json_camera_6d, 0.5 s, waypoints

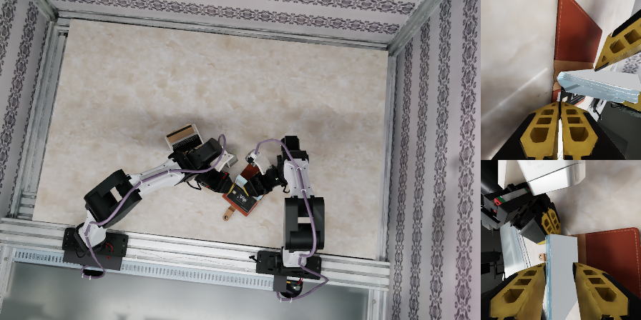R 28 81 1411, -72 29 64, 50 -42 75, 33. L -37 92 1441, 62 46 64, 62 22 -76, 0. Camera 1451, 0 -18 -98
{"right": {"position": [0.028, 0.081, 1.411], "rotation": [-0.482, -0.862, -0.156, 0.505, -0.419, 0.755], "gripper": 0.033}, "left": {"position": [-0.037, 0.092, 1.441], "rotation": [0.485, -0.863, 0.144, 0.616, 0.220, -0.757], "gripper": 0.000}}

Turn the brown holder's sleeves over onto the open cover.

{"right": {"position": [0.033, 0.087, 1.415], "rotation": [-0.503, -0.855, -0.126, 0.520, -0.416, 0.746], "gripper": 0.033}, "left": {"position": [-0.041, 0.095, 1.446], "rotation": [0.485, -0.860, 0.160, 0.634, 0.219, -0.742], "gripper": 0.000}}
